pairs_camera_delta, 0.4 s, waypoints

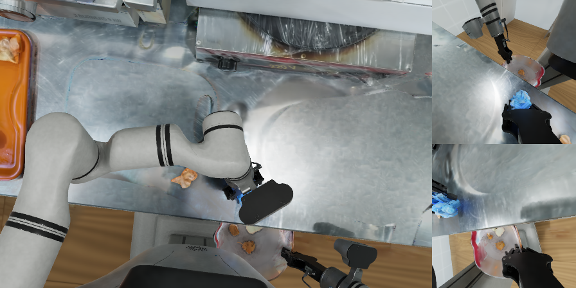R 181 276 883, -50 -17 85, 81 25 53, 4. L 68 105 786, 18 34 92, -87 49 -1, 37. Camera 808, 4 2 -100

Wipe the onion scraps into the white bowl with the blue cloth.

R: position x=+0 y=+0 z=+0 grip=-4 | L: position x=+23 y=+50 z=+4 rotation rx=+0.2 ry=-0.9 rz=+5.2 grip=-37
